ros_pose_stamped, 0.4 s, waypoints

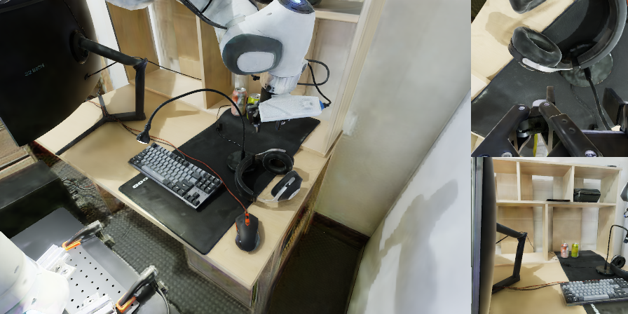R 642 -197 227, 23 18 -96, -69 72 -3, 55. Camera 94 -466 628, 62 44 -65, 58 -82 0
pose: {position: {x: 0.6415, y: -0.1967, z: 0.2269}, orientation: {x: -0.370, y: 0.917, z: 0.043, w: 0.142}}
gripper: {position: 0.0552}

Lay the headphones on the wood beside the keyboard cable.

pose: {position: {x: 0.5254, y: -0.2022, z: 0.1415}, orientation: {x: -0.547, y: 0.828, z: 0.065, w: 0.098}}
gripper: {position: 0.0550}
